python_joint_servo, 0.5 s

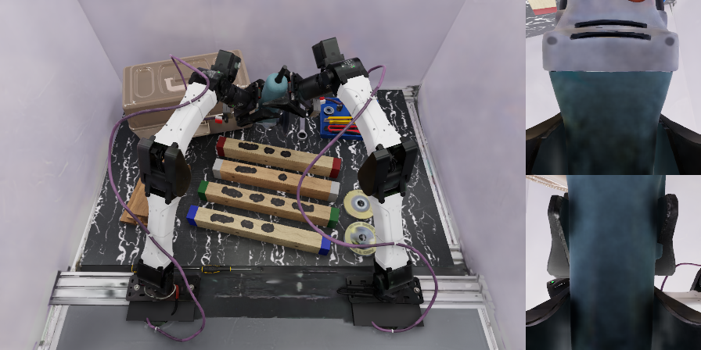R joints 20 130 139 -63 -49 117, 453 13 299, 11 83 -55, -97 -4 -25, 55. L joints -21 129 131 -60 36 -118, 468 -4 238, 19 -70 -69, 97 3 23, 59. Camera -179 11 947, 51 2 -86, 1 -100 -2
right.servo_j([0.342, 2.276, 2.422, -1.095, -0.850, 2.039])
right.gripper.move(0.055)
left.servo_j([-0.365, 2.260, 2.281, -1.044, 0.623, -2.052])
left.gripper.move(0.059)

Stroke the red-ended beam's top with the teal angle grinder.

right.servo_j([0.343, 2.301, 2.414, -1.153, -0.796, 2.046])
right.gripper.move(0.014)
left.servo_j([-0.366, 2.244, 2.306, -0.986, 0.683, -2.048])
left.gripper.move(0.018)
